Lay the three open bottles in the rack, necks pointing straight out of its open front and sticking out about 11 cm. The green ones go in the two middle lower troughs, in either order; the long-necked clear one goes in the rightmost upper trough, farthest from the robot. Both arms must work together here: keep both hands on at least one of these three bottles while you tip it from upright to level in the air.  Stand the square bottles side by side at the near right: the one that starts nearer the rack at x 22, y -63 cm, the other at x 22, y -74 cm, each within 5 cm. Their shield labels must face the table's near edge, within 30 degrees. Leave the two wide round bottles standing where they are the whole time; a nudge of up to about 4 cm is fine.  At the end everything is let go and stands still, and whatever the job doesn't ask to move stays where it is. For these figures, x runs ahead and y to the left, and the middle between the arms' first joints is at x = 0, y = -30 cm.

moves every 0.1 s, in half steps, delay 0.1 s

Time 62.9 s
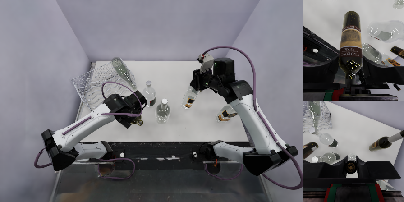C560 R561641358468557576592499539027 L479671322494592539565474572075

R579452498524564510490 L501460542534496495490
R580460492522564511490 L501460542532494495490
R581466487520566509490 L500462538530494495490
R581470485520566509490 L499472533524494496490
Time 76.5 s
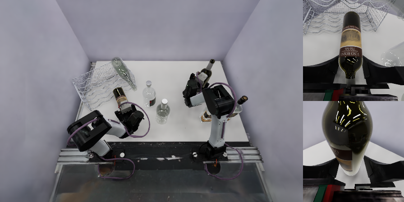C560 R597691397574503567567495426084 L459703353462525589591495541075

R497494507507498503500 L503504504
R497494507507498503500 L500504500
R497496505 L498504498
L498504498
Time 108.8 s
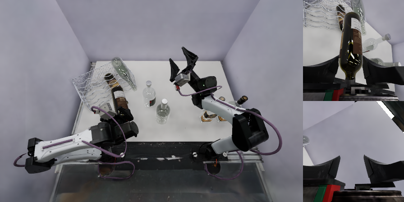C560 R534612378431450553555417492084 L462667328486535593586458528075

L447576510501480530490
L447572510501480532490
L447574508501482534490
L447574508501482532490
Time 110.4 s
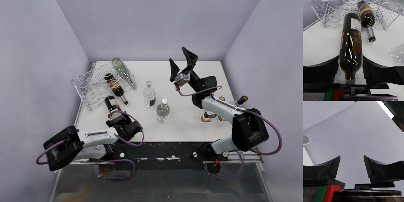C560 R534612378431450553555417492084 L449701336456529585588492548075

L483514505497498509490
L486510502497498509490
L490508500497498507490
L490508498497498507490
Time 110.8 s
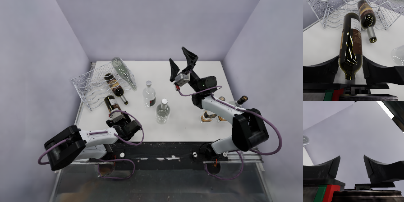C560 R534612378431450553555417492084 L448702337456528585588493548075

L487506496497498507490
L487506496497498507490
L487506496497498507490
L487506496497498507490
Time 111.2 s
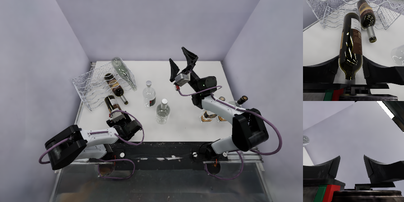C560 R534612378431450553555417493084 L449702337456528585588494548075

L489506496497498505490
L491504495
L495502497
L495500497
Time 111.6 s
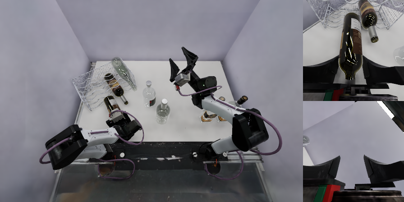C560 R534612378431450553555417493084 L448702337455528584587495548075

L496500499
hold
hold
hold
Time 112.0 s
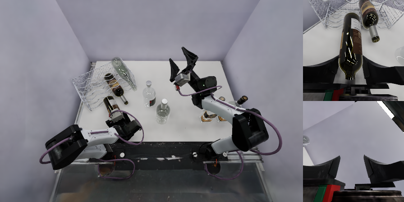C560 R534612378431450553555417493084 L447703336454529584587497549075

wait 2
L501498508500496502490
L500498514499492504490
L502498524497488505490
L508492535498486502490
L516492536498488500490
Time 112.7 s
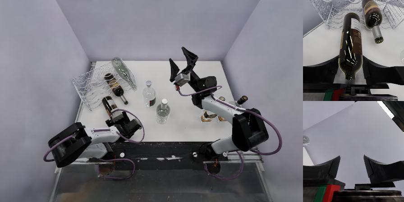C560 R534612378431450553555417493084 L445703337449528581585501553075

L517492534500492498490
L521492533501494496490
L519492531501494496490
L519492533501494496490
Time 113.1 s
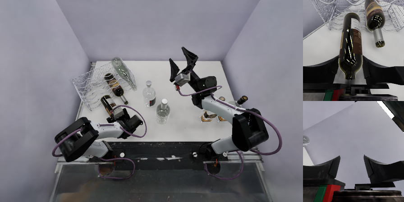C560 R534612378431450553555417493084 L444703341444528578581504558075

L519492533501494496490
L518494526501496496490
L515496520
L516496514
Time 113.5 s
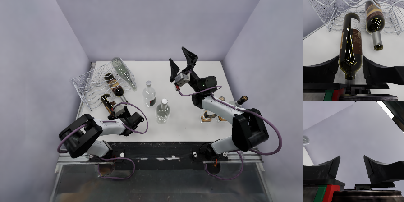C560 R534612378431450553555417493084 L445703343441528576580504560075

L516494514
L516496514
L516496514
L514496512
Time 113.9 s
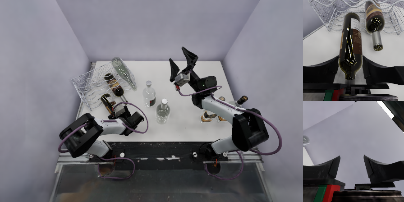C560 R534612378431450553555417493084 L445703344441528576580504560075

L511496508
L507498505
L504500501
hold
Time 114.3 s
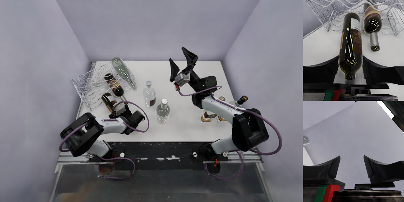C560 R534612378431450553555417493084 L447702345441528576580503560075

hold
L509512505494504489490
L516524510489508479490
L510520515491508481490
L506512515496510486490
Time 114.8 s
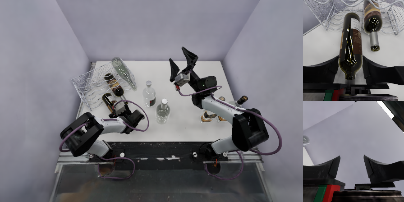C560 R534612378431450553555417493084 L446703347442531575579501561075

L506510513496512488490
L504512512496514490490
L502514514496516490490
L502514516496516490490
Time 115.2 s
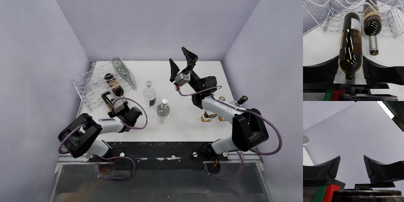C560 R534612378431450553555417493084 L445702349443531576580500560075

L503514518497518492490
L505516519497518492490
L503514518497518492490
L502512516497516492490
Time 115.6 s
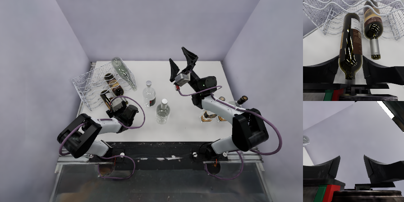C560 R534612378431450553555417493084 L442702352443531576580501560075

L508514511497514492490
L507512505497512494490
L504510501499508496490
L500508500500506498490
